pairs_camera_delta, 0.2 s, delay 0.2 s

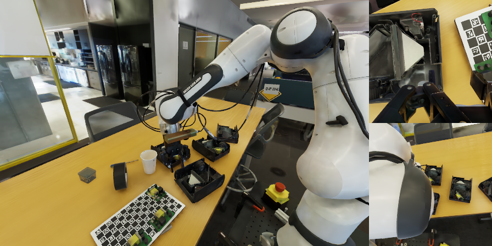R -33 208 689, 17 98 11, -86 21 -46, 49. Camera 603, 4 -91 -42

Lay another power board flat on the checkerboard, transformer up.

position x=+61 y=-26 z=+35 rotation rx=+11.4 ry=+4.3 rz=+9.2 grip=-1
